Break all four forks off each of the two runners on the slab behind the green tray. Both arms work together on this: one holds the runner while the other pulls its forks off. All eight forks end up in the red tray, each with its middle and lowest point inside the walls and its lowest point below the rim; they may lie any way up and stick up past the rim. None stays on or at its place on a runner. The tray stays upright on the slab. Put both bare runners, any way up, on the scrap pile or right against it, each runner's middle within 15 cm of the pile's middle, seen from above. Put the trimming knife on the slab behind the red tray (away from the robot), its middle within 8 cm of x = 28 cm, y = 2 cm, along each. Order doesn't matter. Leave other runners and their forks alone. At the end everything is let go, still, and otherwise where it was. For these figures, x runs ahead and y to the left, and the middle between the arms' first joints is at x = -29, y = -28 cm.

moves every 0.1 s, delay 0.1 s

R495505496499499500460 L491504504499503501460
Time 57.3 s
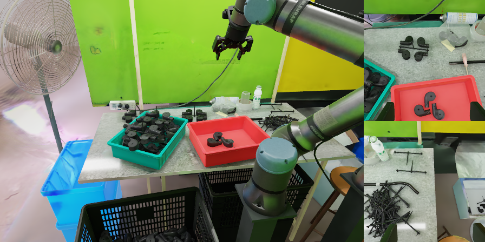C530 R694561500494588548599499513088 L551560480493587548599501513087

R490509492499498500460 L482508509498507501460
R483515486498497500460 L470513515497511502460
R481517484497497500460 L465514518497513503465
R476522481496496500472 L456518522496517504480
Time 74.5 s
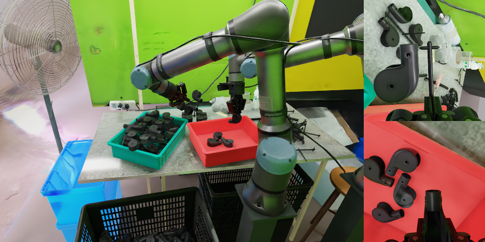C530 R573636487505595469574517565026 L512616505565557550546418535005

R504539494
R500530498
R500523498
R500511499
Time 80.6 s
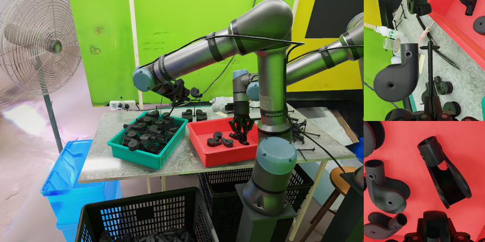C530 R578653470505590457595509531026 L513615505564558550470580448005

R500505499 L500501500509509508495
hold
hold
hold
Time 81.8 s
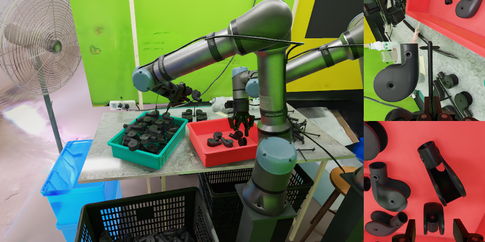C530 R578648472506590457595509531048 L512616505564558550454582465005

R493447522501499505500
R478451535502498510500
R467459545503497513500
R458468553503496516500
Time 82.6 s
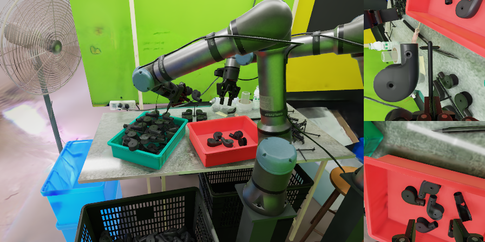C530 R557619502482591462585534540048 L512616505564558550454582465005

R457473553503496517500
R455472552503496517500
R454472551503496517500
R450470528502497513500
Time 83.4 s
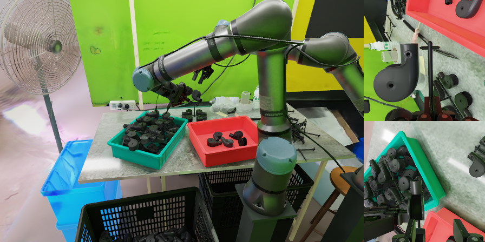C530 R521599522456582465567556549048 L512616505564558550454582465005

R476526482
R486527489
R489522491
R494512495
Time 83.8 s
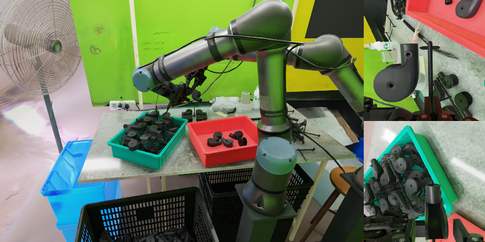C530 R513606516456582465566557549048 L512616505564558550454582465005

R498506499
hold
hold
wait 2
R501503500500499500460
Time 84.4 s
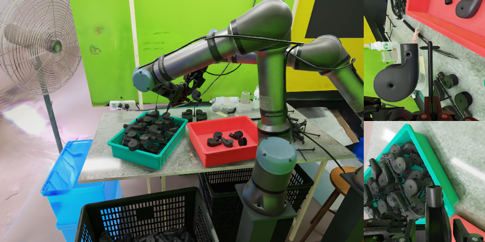C530 R512608515456582465566557549048 L512616505564558550454582465005

R501505500500499500460
R500504500499499500460
R500502500499500500470
R500497505500500500474
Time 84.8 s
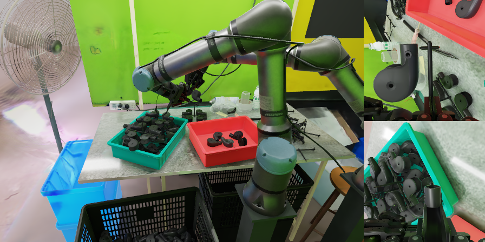C530 R512609515456582464566557549026 L512616505564558550454581464005

R500492510500500500474
R507491519500500500474
R514494525
R527503529
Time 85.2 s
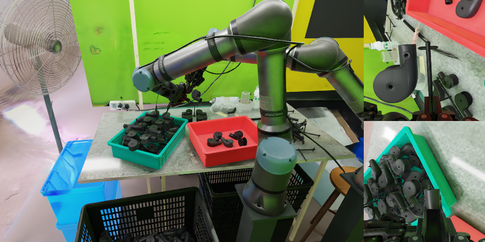C530 R513607519456582464566557549026 L512616505564558550454582465005

R534509529
R548518515499502495490
R554519499499503490490
R552519472498504485490
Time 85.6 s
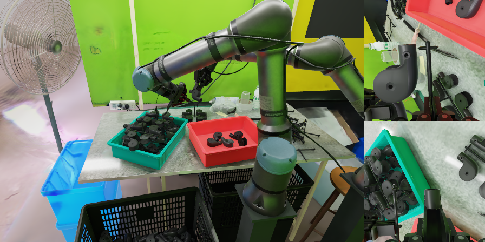C530 R527612527459584463569555548026 L512616505564558550454582465005

R545518457497504482490
R540517444497505481490
R539517444497505481490
R539516443497505481490
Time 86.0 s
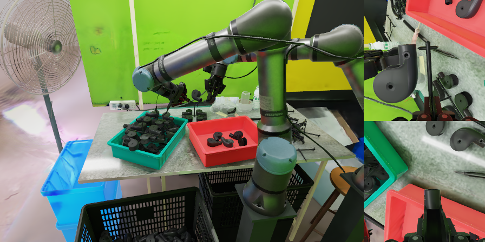C530 R544620511477590462582539542026 L512616505564558550454582465005

R539516444497505481490
R538519446497505481490
R537523448497505480490
R528531459497503485490
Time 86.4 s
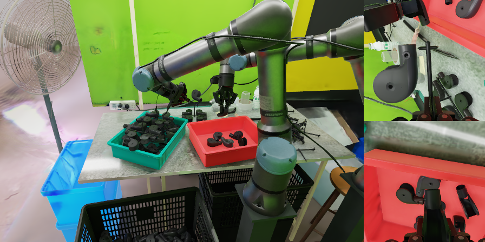C530 R559628491497591459592519535026 L512616505564558550454582465005

R520536469498502491490
R510537484500501497490
R505534490
R501526497
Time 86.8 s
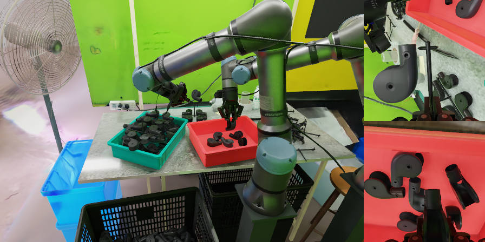C530 R566641480506590457594509532026 L512616505564558550454582465005

R500521498
R499511499
R499505499
hold
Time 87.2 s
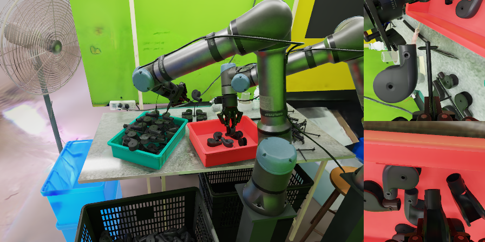C530 R566647480507590457594508532026 L512616505564558550454582465005

hold
R500499499500500500522
R500499500500500500522
R499490504500500500522
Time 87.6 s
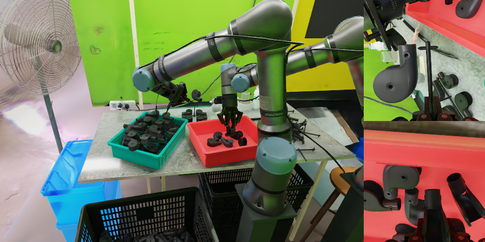C530 R566647480507590457594508532030 L512616505564558550454582465005

R499482508500500500514
R499469512
R501462513
R499451517500499504500
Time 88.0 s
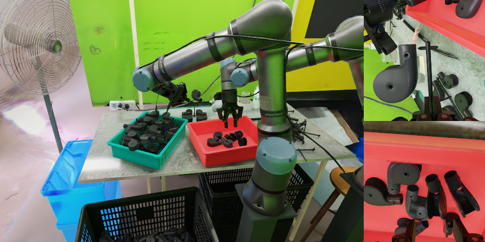C530 R565640482507590457594508532048 L512616505564558550454582465005

R497446521501498507500
R484448533502496515500
R473454543503495521500
R465461552503493526500
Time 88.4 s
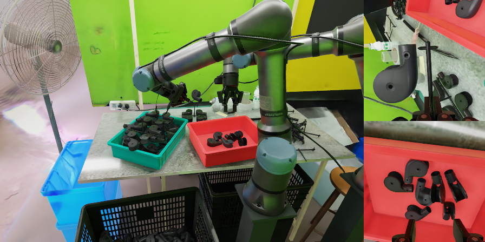C530 R562622491497591458592519535048 L512616505564558550454582465005

R464464553503493527500
R461465552503492527500
R460464550503493528500
R453465525503494521500
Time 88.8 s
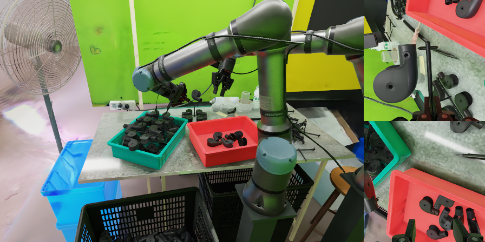C530 R548609510470587460576547545048 L512616505564558550454582465005

R449466502502497514500
R450480479501498505500
R457495472
R469515474
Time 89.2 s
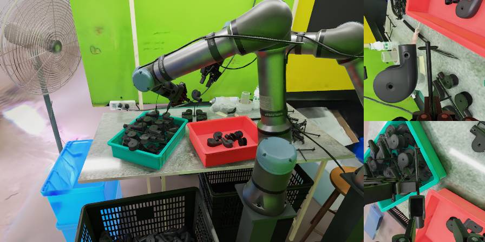C530 R531599511458582461566557549048 L512616505564558550454582465005

R478524480
R487527488
R490521490
R495511496
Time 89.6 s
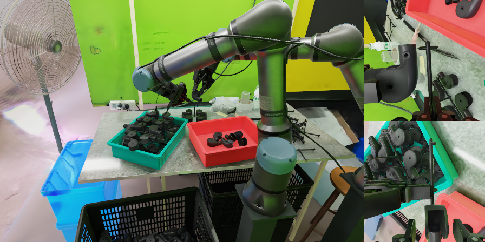C530 R523606504458582461566557549048 L512616505564558550454582465005

R498505498
hold
hold
R500502500500501500460
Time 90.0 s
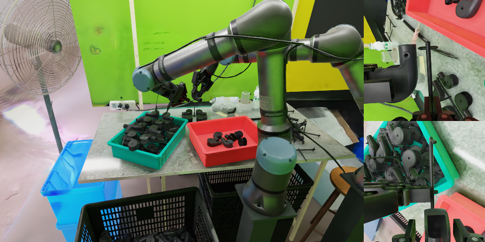C530 R522608503458582461566557549048 L512616505564558550454582465005

R499504500500501500460
R500503500500500500460
R499500501501500500470
R505495499500500500474
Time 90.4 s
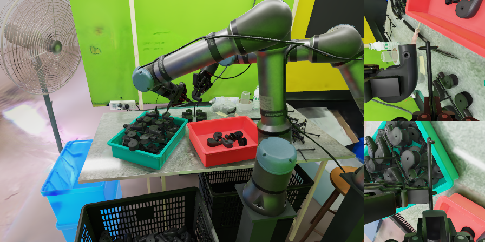C530 R522609503458582461566557549026 L512616505564558550454582465005

R510490499500500500474
R521491504500500500474
R527496511
R533513513499504500490
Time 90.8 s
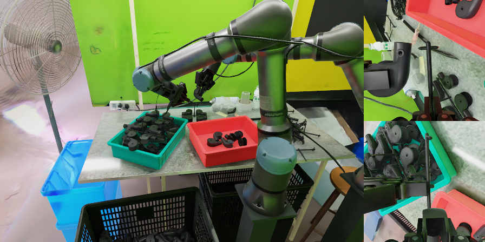C530 R528607504458582461566557549026 L513616505564558550454582464005

R535524511497507501490
R524537486494515501490
R511541463491521501490
R500545447490525501490
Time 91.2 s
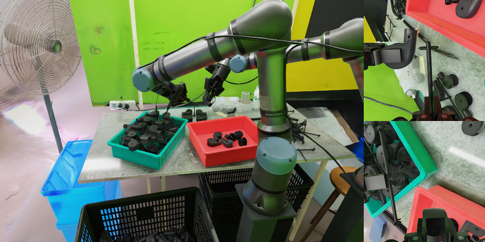C530 R536618503453580463571559537026 L512616505564558550454582465005

R498546448489525502490
R495547460493518502490
R493548470495511501490
R492544483499504500490
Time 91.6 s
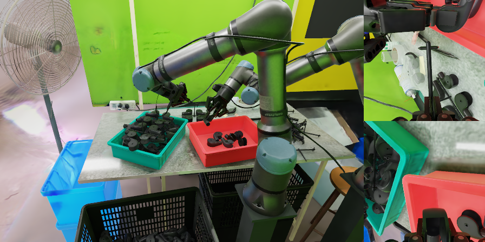C530 R535635486442575468576564509026 L512616505564558550454582465005

R493540489
R494529495
R495523497
R498510498
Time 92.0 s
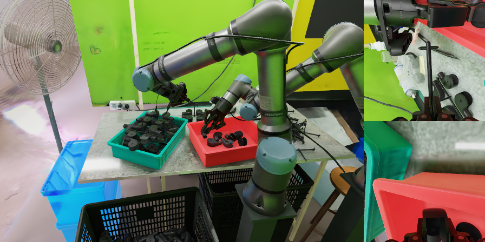C530 R533649482441575469577564507026 L512616505564558550454582465005

R499504500
hold
hold
R500498501500500500522
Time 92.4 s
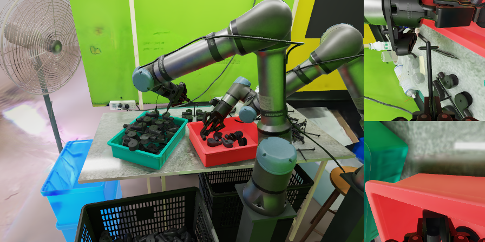C530 R532651481441575469577564507026 L512616505564558550454582465005

R501498501500500500522
R506491503500500500522
R511484506500500500514
R515473509
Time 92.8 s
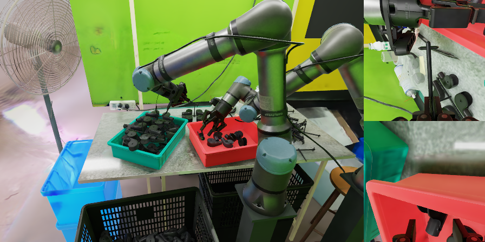C530 R533649482441575469577563507048 L512616505564558550454582465005

R516466510
R517455512500499500500
R518449514500498500500
R526447524501494500500 L510501499
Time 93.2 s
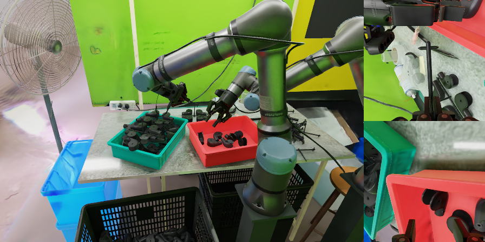C530 R539637486442575469577563507048 L512616505564558550454582465005

R534449532502490500500 L521501499499501501495
R541453539502488500500 L537501498499502502495
R542455540502488500500 L544501497498503503495
R543457541502488499500 L555502496498503504495
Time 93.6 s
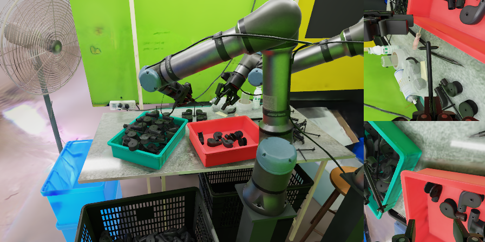C530 R552619497447576463576562518048 L521616505564559549452580464005

R543457540503487499500 L561502496497504504495
R542458540503487499500 L569502495497504505495
R543458541503487499500 L571503495497504505495
R542460540502488499500 L573503495497504505495
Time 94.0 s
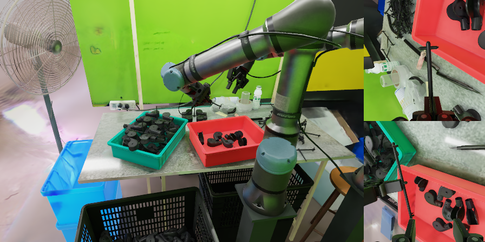C530 R568603512454578457573560532048 L544617503563564544446576464005

R542462539502488499500 L573503495497504505495
R537466534502489499500 L573503495497504505495
R533470531502490499500 L572503494497504505495
R526476525501492499500 L572503495497504505495
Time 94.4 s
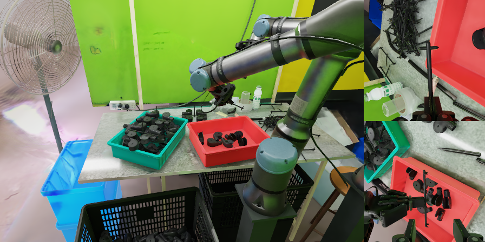C530 R584588526463580453568558546048 L574618501560571538439571464005

R522480522501494500500 L572503495497504505495
R512489512501497500500 L573507496497504505495
R505497505 L572510496497504505495
L571516497497504505495
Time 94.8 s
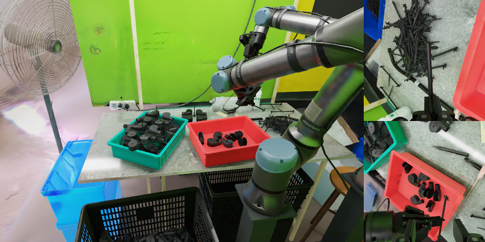C530 R590583532466581452565557550048 L597620499558575533434566465005

L569519498496504505495
L567526500496504505495
L565530501496503505495
L557532502497503505495
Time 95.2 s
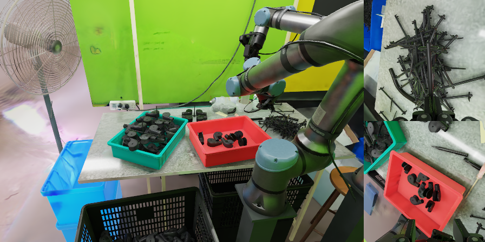C530 R589583532466581452565557550048 L623627499554580527428560466005

L550532503497503504495
L538528504498503503495
L532525504498502503495
L522518502
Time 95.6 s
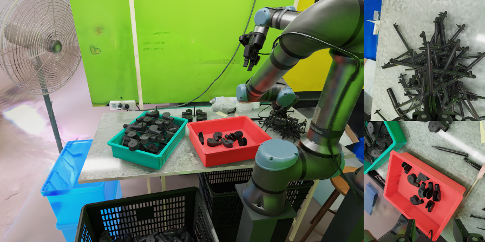C530 R589583532466581452565557550048 L640638500551583522424555467005

L517514502499501502495
L508507501
L503503500
L500500500
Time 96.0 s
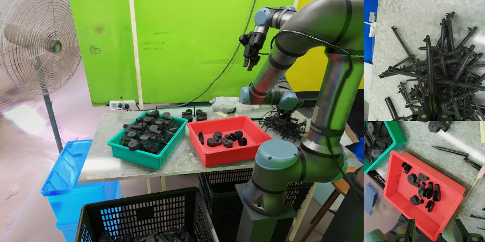C530 R589583532466581452565557550048 L646643501549585521422553467005

hold
L499500499500500500531
L499499499500500500531
L494491497500500500531
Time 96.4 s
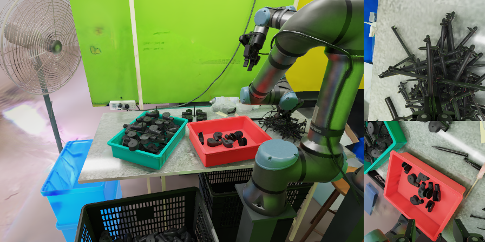C530 R589583532466581452565557550048 L645643501549585521422553467010

L490483496500500500519
L483472494500500500507
L479466493
L467459496499498500500
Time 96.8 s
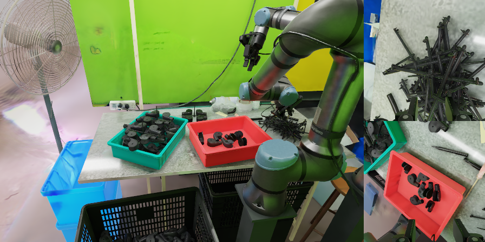C530 R589583532466581452565557550048 L641636499549585520422553467036

L458458500499496501500
L444465512495488503500
L437474520493483505500
L431483528490479506500
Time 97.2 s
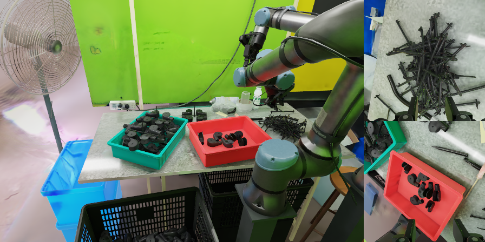C530 R589583532466581452565557550048 L625622501545587521424550458036

L432487528491480507500
L432490530491480506500
L432492530491480506500
L431494531491480506500
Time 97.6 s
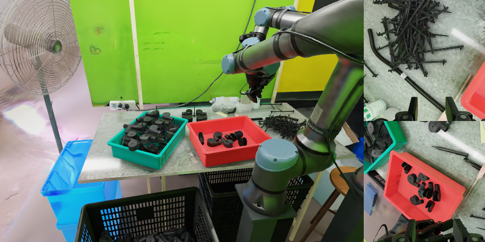C530 R589583532466581452565557550048 L599617512532592521435538434036

L431497530491479506500
L431500530491479506500
L431502530490479506500
L432505531490480506500
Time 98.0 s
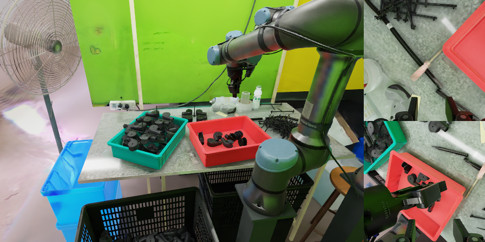C530 R589583532466581452565557550048 L574616523520597517452525416036

L432507530490479506500
L432510530491479506500
L432511530491479506500
L436514528491481506500
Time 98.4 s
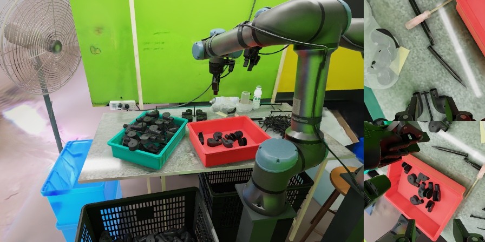C530 R589583532466581452565557550048 L549618535508599509475511404036

L440516526491481506500
L453524519494487504500
L463530514496492502500
L478530507
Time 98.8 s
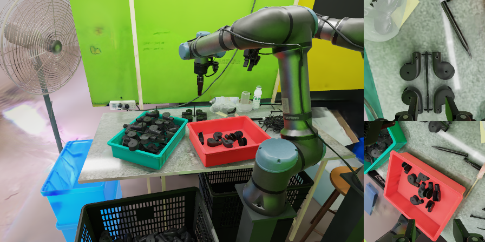C530 R589583532466581452565557550048 L529625544501600500495500400036

L485526504
L494516501
L497509499
L499502499
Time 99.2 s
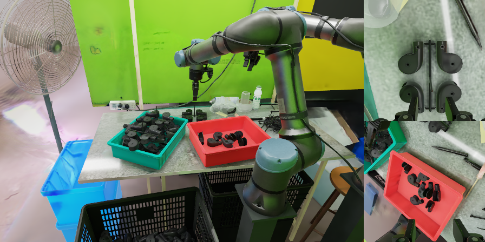C530 R589583532466581452565557550048 L524633545500600499497499400036

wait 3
L501510499
L501519499
L502532498
L502538499501500500500
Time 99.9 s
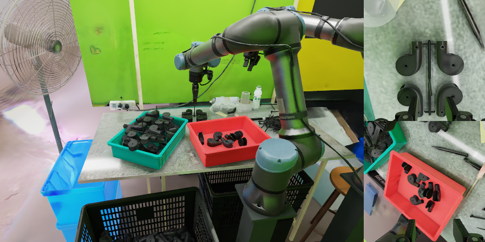C530 R589583532466581452565557550048 L524637545500600499497499400036

L501541499
L501539500
L500532500
L500525500
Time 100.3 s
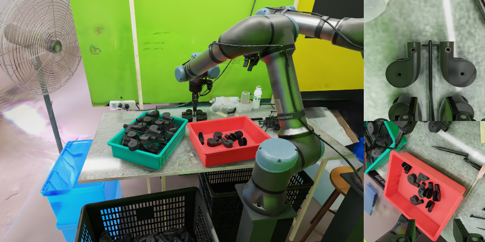C530 R589583532466581452565557550048 L524652545500600500497500400036

L500513500
L501506500
hold
hold
